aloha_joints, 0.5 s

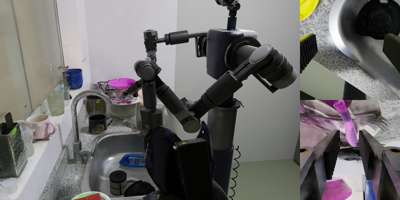R joints -8 88 -7 -85 38 110 -62, 575 -258 323, 61 -50 -62, 63 78 0, 23. L joints -129 -105 88 -103 22 146 -32, 444 415 315, -9 -1 -100, 66 -75 -5, 74. Camera 545 1217 839, -10 -93 -34, -99 10 0
[-2.256, -1.839, 1.528, -1.800, 0.379, 2.545, -0.558, 0.99, -0.142, 1.532, -0.119, -1.489, 0.658, 1.924, -1.089, 0.31]

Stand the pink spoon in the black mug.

[-2.256, -1.839, 1.528, -1.800, 0.379, 2.545, -0.558, 0.99, -0.147, 1.528, -0.123, -1.478, 0.654, 1.910, -1.096, 0.33]
